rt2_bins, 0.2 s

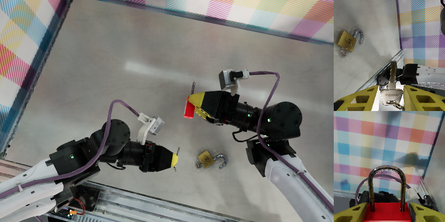R 307 -9 278, 6 100 5, 15 4 -99, 38. L 174 7 186, 13 -90 -41, -13 -43 90, 22. Camera 142 16 748, 26 6 -96, 23 -97 1

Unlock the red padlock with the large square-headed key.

0 124 130 128 128 127 128 255 126 131 141 99 129 130 212
